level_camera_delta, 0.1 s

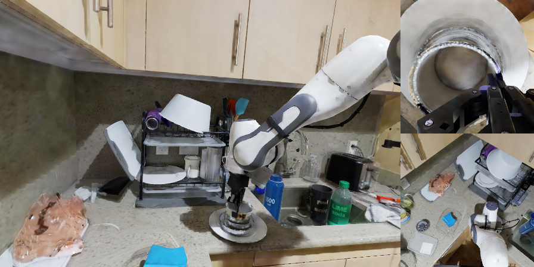R 154 410 701, 1 100 2, -48 2 -88, 4. Camera 494, 1 17 98, 100 -6 0

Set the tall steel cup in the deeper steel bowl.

R497506504501501499516
